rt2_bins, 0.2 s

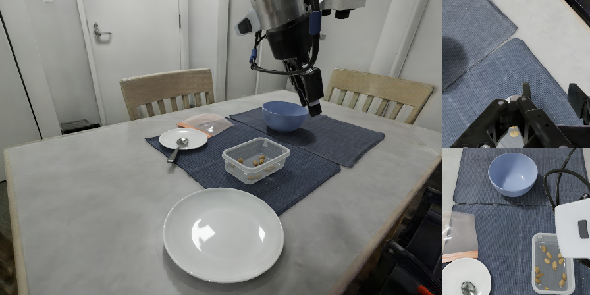R 417 60 181, -24 -42 -88, -79 61 -7, 48. Camera 183 504 323, 66 -59 -47, -65 -76 5

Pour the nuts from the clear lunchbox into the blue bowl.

0 132 138 118 122 135 155 115
